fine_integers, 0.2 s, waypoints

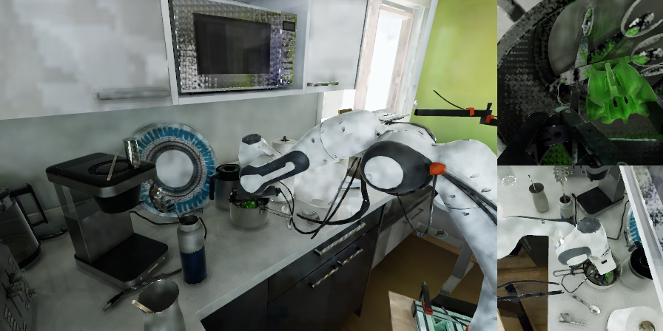R 723 -288 51, 17 -26 -95, 84 54 0, 67. Camera 331 525 586, 41 -84 -36, -90 -43 -1
72345,-28836,5078,13677,25095,-2224,6658

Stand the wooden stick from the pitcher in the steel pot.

71879,-28084,7949,13683,25076,-2225,6728
